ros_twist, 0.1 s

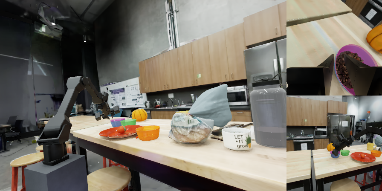R 566 220 72, 72 28 -63, 53 -81 24, 22. Camera -300 -549 191, 89 46 3, 46 -88 -11

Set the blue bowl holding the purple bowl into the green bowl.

twist: {linear: {x: 0.006, y: -0.003, z: -0.016}, angular: {x: 0.00, y: 0.00, z: 0.00}}
gripper: {position: 0.022}
